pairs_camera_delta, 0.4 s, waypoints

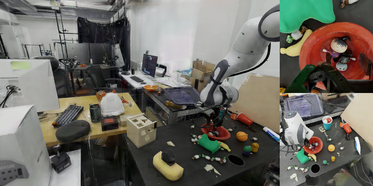R 478 223 903, 9 92 38, -24 -35 91, 51. Camera 603, 1 -94 -35

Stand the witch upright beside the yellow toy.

position x=+4 y=+56 z=+21 rotation rx=-0.7 ry=+0.7 rz=+0.4 grip=+1
